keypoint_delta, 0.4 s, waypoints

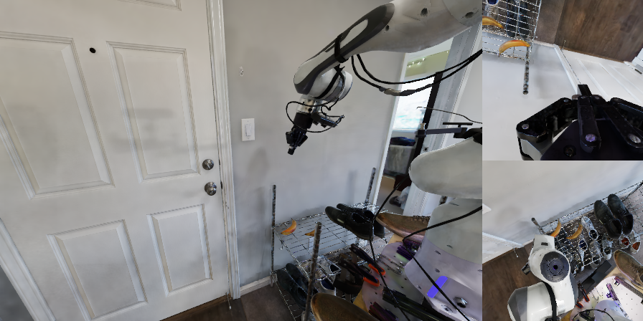R 215 152 658, -30 95 9, -80 -20 -56, 0. Camera 516, -1 27 96, 100 4 0

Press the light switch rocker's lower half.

R372410538521459609507466614
